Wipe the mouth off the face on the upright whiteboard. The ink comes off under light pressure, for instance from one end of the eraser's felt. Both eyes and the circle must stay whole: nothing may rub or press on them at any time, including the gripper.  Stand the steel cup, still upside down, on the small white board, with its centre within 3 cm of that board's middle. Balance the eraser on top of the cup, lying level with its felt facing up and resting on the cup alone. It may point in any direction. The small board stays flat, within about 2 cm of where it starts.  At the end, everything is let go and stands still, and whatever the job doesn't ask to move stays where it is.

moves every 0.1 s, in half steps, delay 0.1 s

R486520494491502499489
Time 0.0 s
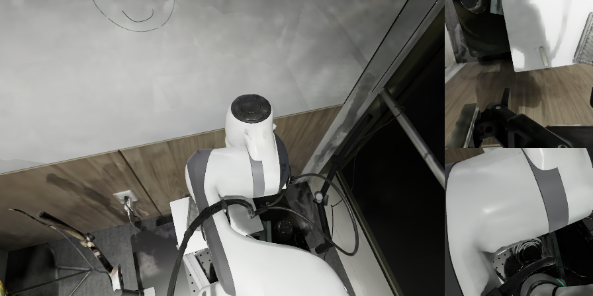C560 R512682332501600508401502485087e525593210

R471540488481504500489
R455562483470506499491
R441574481464510499500
R438574484463510497500
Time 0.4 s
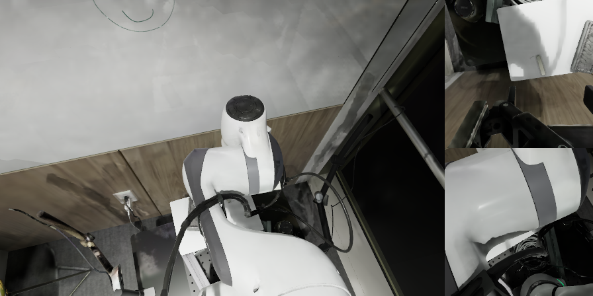C560 R508690329501600498401501486076e525590216

R437572489461510498500
R434570492461510498500
R437566493461512498500
R434568492460512498500
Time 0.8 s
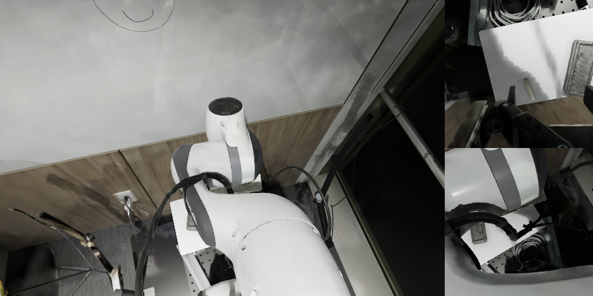C560 R500701325502598481401500489076e522584232

R434570492460512498500
R435568494461512498500
R434570492460512498500
R432570492459512496500
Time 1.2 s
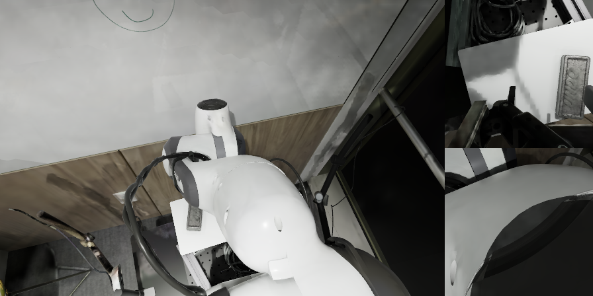C560 R492712322501593463400499494076e517581251

R432568492461510498500
R435568494461510498500
R439562494465510496500
R444552497468510498500
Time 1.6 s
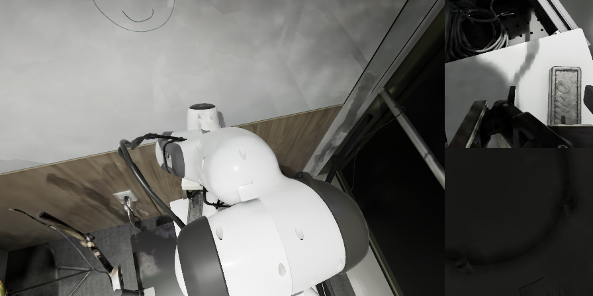C560 R484723319500585447400499498076e512583270

R451542499474508498500
R456532501479508499500
R463522502482508497500
R467516502485506499500
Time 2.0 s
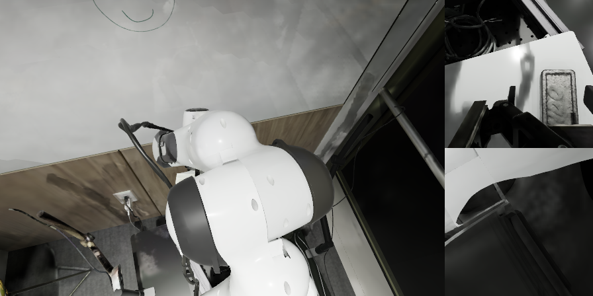C560 R480730318500579438400499500076e508587282

R469510502487506498500
R471508501489506499500
R473508500489506499500
R473508500489506499500
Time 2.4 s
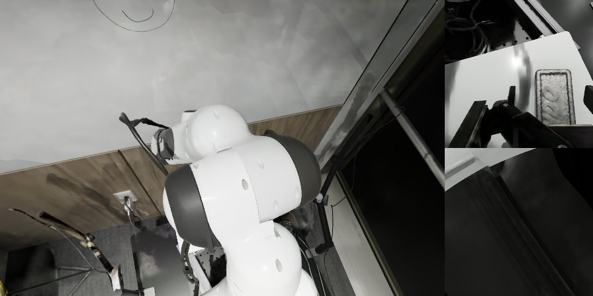C560 R478733318499576435400500501076e506590288

R475506500489506499500
R477502501493506498500
R480498502495506497500
R482494504496504499500
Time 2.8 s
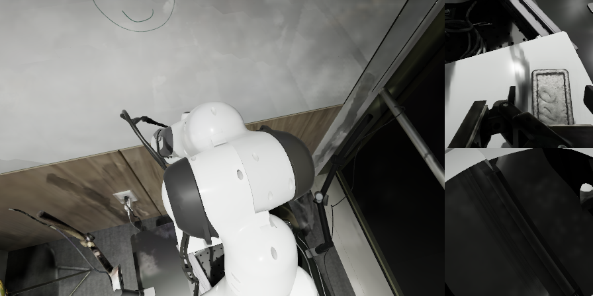C560 R476734317499574433400500502076e505592291

R484490503
R484490503
R486490502
R488494502
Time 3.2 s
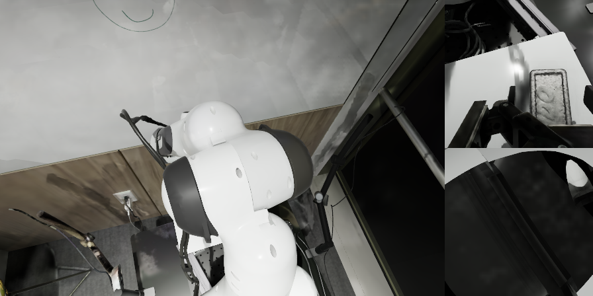C560 R475734318498573432400500502076e505592291

R492496502
hold
hold
hold
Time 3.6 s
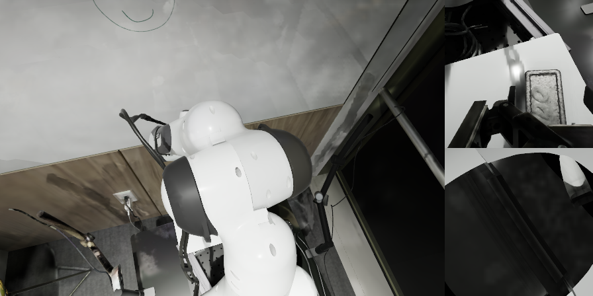C560 R474733318498573431400500503076e505592291

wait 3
R499514492
R500528485
R500542479
R501548477
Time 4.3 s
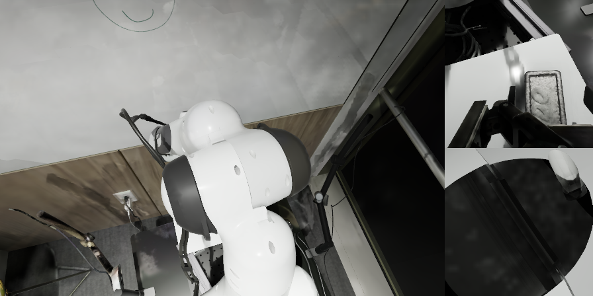C560 R474735317498572430400500503076e504593293

R501548477
R501542479
R501536483
R501530485504498501500
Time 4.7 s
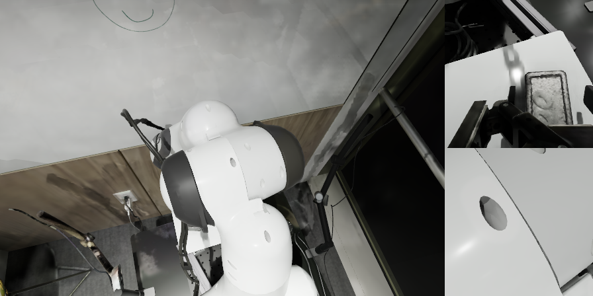C560 R474741314498571430400501504076e503595296

R500526487505498503500
R500526487507498502500
R502526487507498502500
R502522487505496503500
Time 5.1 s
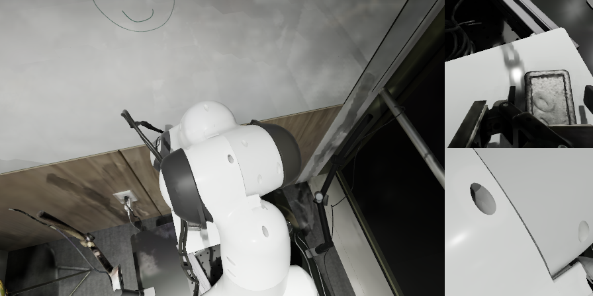C560 R474743313498571430400501504076e503596297

R503516491505496503500
R502512493505498503500
R503510495505498503500
R503508495505498503500
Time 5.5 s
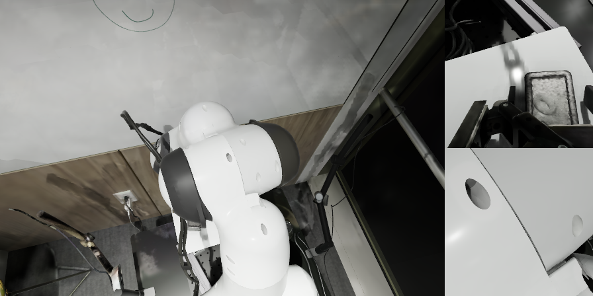C560 R474744312498571430400501504076e502596297

R503508497505498503500
R503506495
R503504495
R501500497
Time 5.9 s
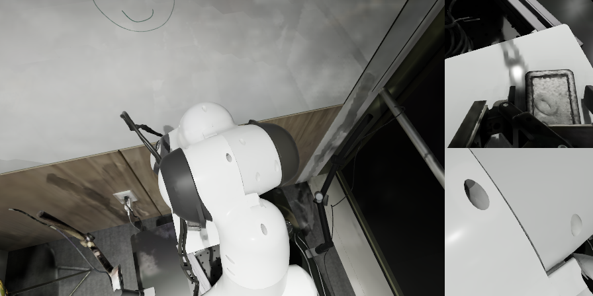C560 R474746312498572431400501503076e502596297

hold
R501494502
R501494502
R503494501
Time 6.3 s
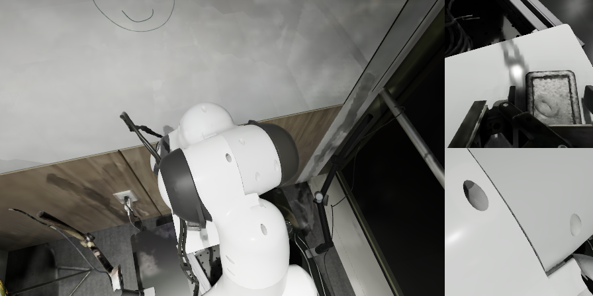C560 R474746312498573431400500503076e502596297

R503496501
hold
hold
hold
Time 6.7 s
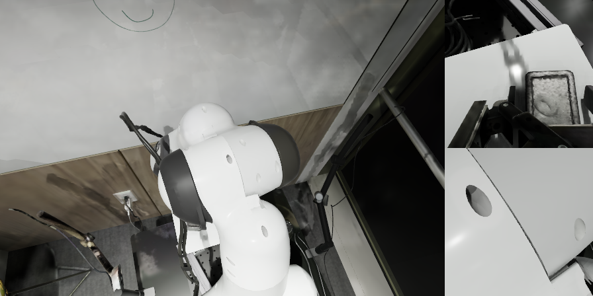C560 R474746312498573432400500503076e502596297

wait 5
R499500498500498500460
R499500498500500500460
R500500500500500500460
R500500500500500500460
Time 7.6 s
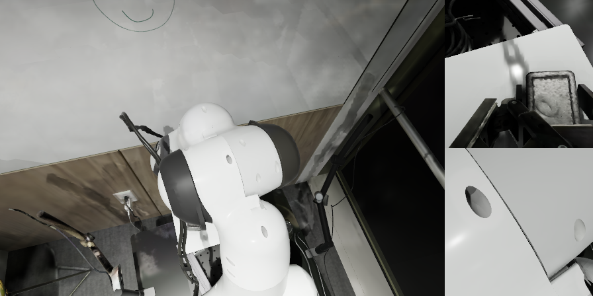C560 R474746312498573432400500503053e502596296

R500500500500500500460
R500500500500500500460
R500500500500500500460
R500500500500500500460
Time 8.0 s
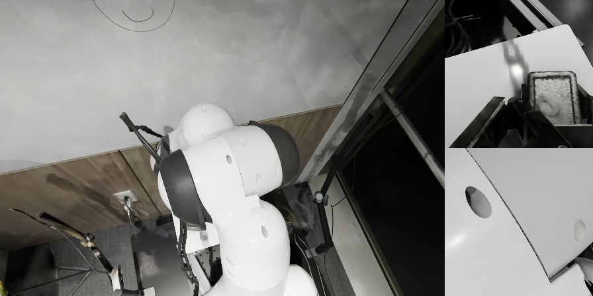C560 R474745312498573432400500503051e502596296

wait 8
R501472502506500500490
R499444504515500500490
R497400511529500499490
R496364514540500500490
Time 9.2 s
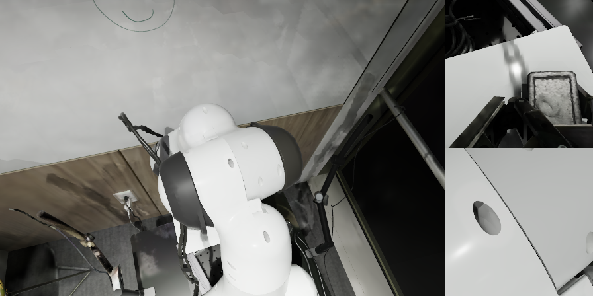C560 R474741313498576435400499502051e504592289

R497344522550500499490
R498336526556500499490
R501342529558498498490
R504350532560498497490
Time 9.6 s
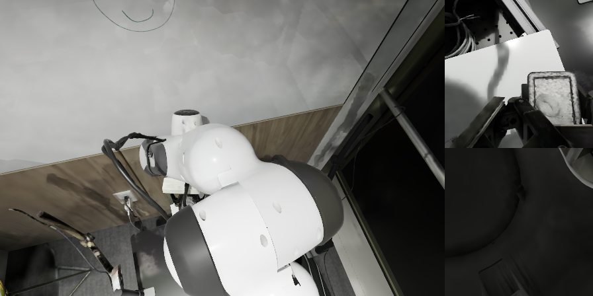C560 R470719319495589455400495501051e511583265

R505360536560498497490
R505366541560498497490
R505370547560498497490
R502372552561500499490
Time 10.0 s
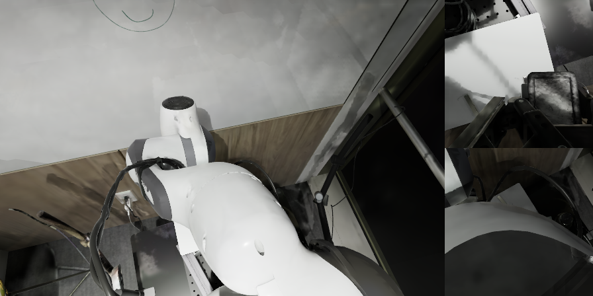C560 R469698325493598481400492497051e520582239

R501372554561500499490
R501374554561500499490
R499374557561500499490
R498374558561500499490
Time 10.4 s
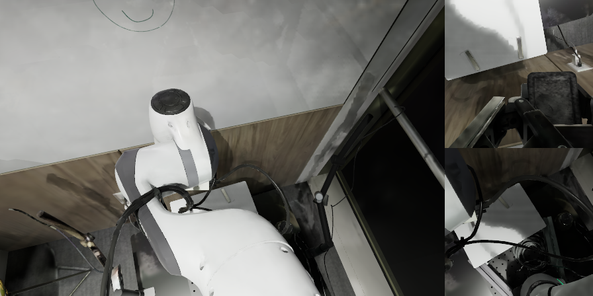C560 R467678333490599509401490493051e526587221

R498374558561500499490
R498372558561500499490
R498372559561502499490
R498372559559502500490
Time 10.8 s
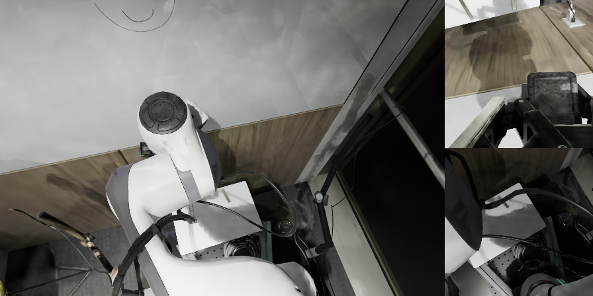C560 R465658341485592537401489488051e529594209

R499374561559502500490
R499374563559502500490
R497374564559502500490
R496372564557502501490
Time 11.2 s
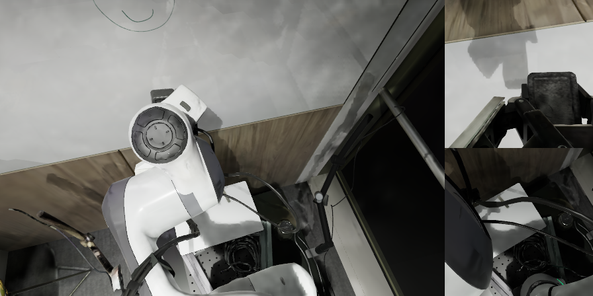C560 R463639349481577561402490483051e529598203

R495372563557502501490
R493372563556502499490
R491372562556502499490
R489372563557502501490
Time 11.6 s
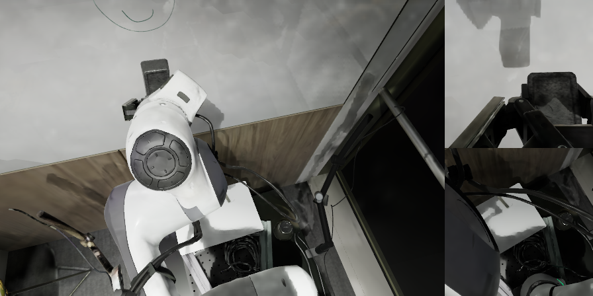C560 R462619357478555580402492479051e525600200

R485370564555502501490
R483370564555500501490
R478372568553500502490
R475370571553498502490
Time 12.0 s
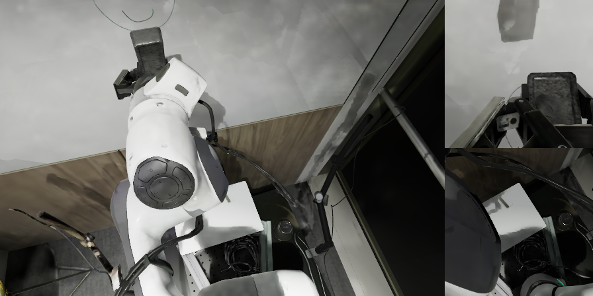C560 R462599363477529593403496477051e518599200

R473388567543498503490
R472408562534498502490
R474442548521498500490
R474466536510498499490
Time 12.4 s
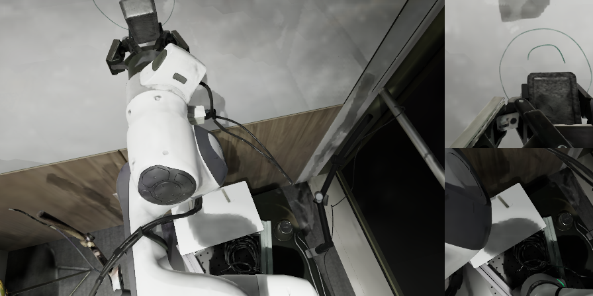C560 R461585369477509597403499477051e510596204

R477480526
R477486520
R479488519
R481492519
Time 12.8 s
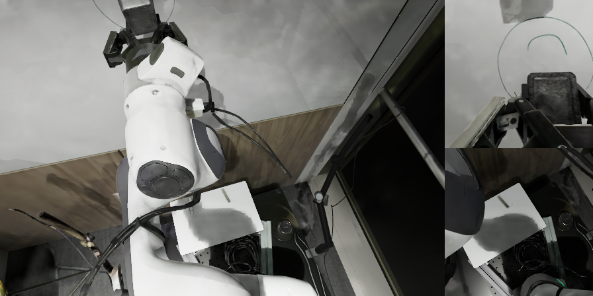C560 R460584370476508597403500476051e507595207

R485494519
R490496516
R495496510
R497498503
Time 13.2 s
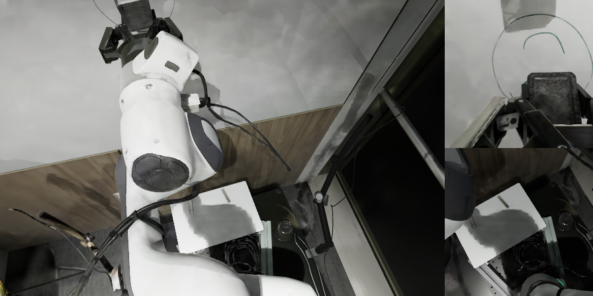C560 R459583373476507597403500476051e506594209

hold
R501500496
R503500495
R503500495
R503500495
R503500495
R503500495
R503502495
R503502497
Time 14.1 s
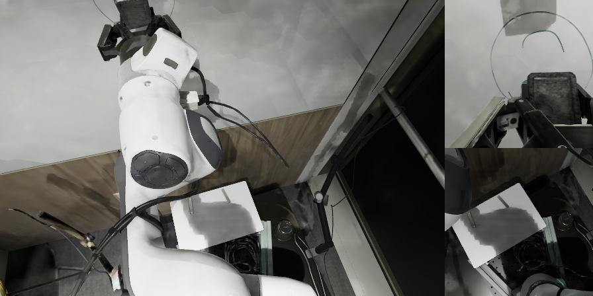C560 R458582373476507597403500476051e506593209

R503504497
R504506499
R504506499
R504506499
R502504499
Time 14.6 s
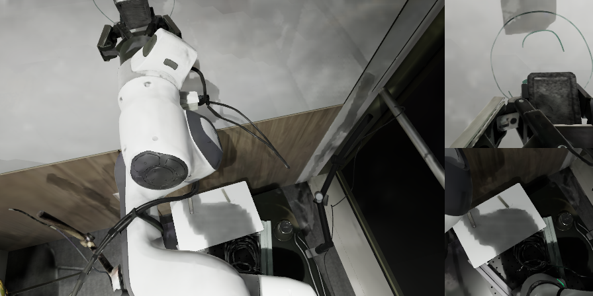C560 R458583373476507597403500476051e506593209

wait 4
R497502505
R495504510
R492506513
R489508518
R488510523
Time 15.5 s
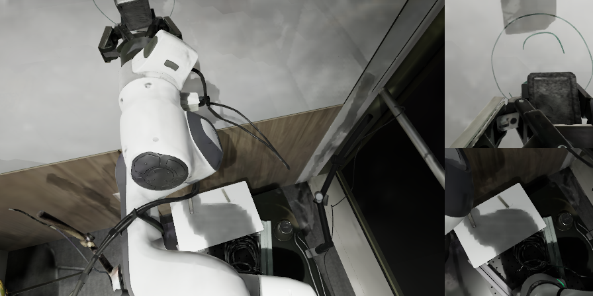C560 R458583373476508597403500476051e506593209

R485508526
R485504526
R484502528
R482500529
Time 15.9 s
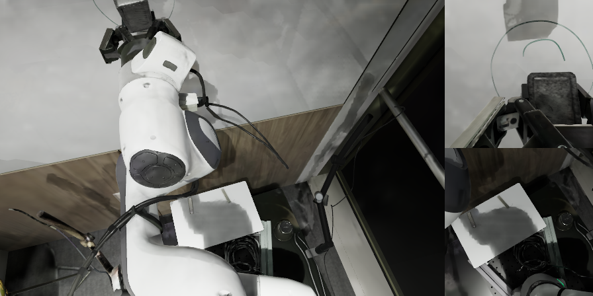C560 R458586375477509597403501476051e504593211

R483498531
R481496531
R481494531
R479494532
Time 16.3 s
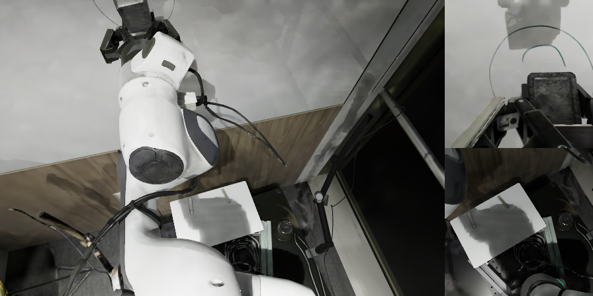C560 R457588377477509597403501477051e502592213

R480494530
R480494530
R481494531
R481494531
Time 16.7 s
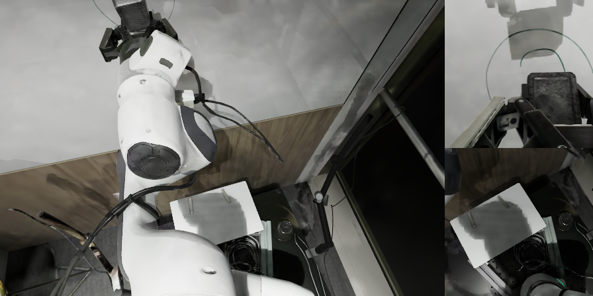C560 R455589379477509597403502476051e500591215

R481494531
R481492531504498505490
R481492531504498505490
R483492531504498505490
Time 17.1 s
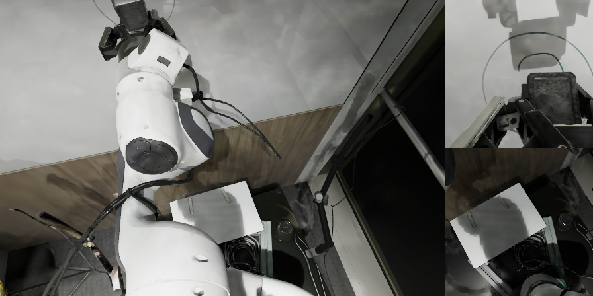C560 R454590382477508597403502476051e498591218

R484490528
R485488526
R486486523
R488484523
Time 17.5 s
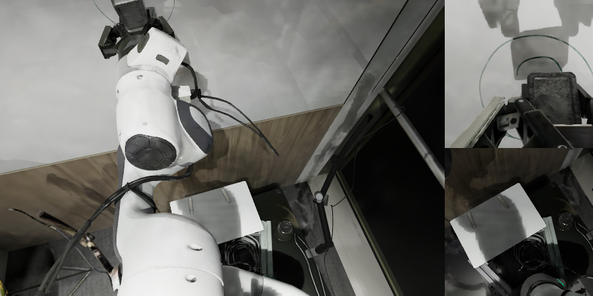C560 R453591384476508597403502476051e496590220

R488484521
R488486523
R488486523
R488486523
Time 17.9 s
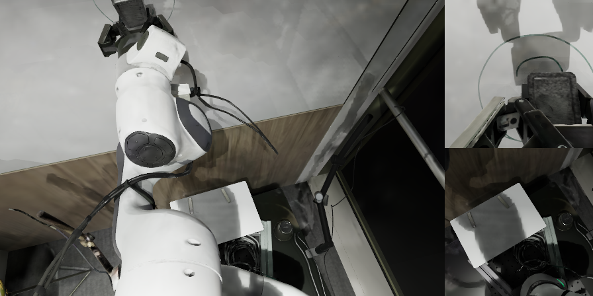C560 R453591385476508597403502476051e496590221

R488486523
R488486523
R488486523
R488484523
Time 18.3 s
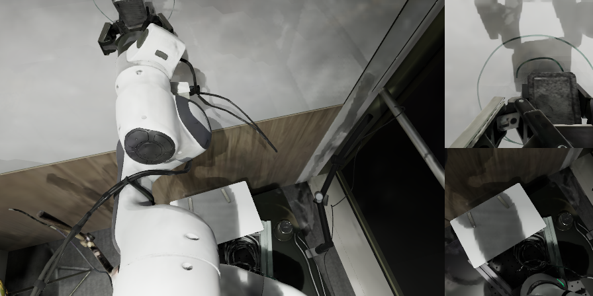C560 R453591386476508597403502476051e495589222

R488484523
R488484523
R488486521
R500500500500500500490
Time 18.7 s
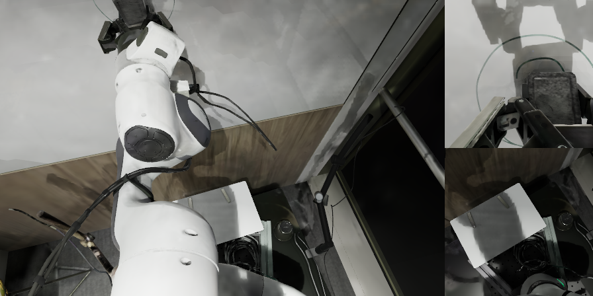C560 R452590387477508597403502476051e495589223

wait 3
R507498502501500502490
R514498504501498504490
R520502510
R524506515
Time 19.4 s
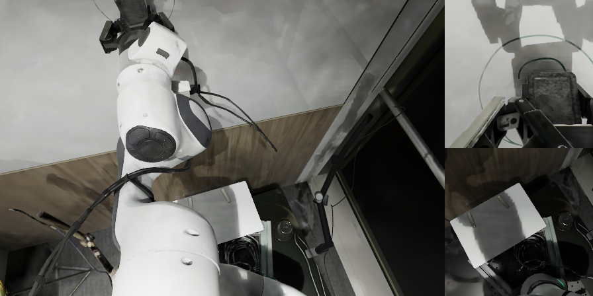C560 R454590387477508597403500477051e495589223

R505512515
R487514511
R473514507
R468516504
